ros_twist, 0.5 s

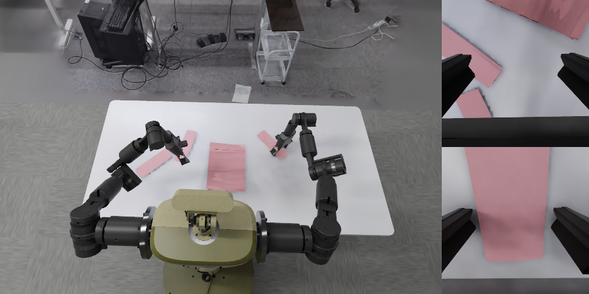R 566 -386 2, 0 2 -100, 62 -78 -2, 76. L 439 138 167, 11 -28 -95, -93 -37 0, 78. Camera -142 -41 1379, 46 0 -89, 4 -100 2

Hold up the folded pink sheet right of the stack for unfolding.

right_twist: {linear: {x: 0.004, y: 0.007, z: 0.001}, angular: {x: 0.01, y: -0.01, z: 0.02}}
right_gripper: {position: 0.078}
left_twist: {linear: {x: 0.000, y: 0.000, z: 0.000}, angular: {x: 0.00, y: 0.00, z: 0.00}}
left_gripper: {position: 0.078}
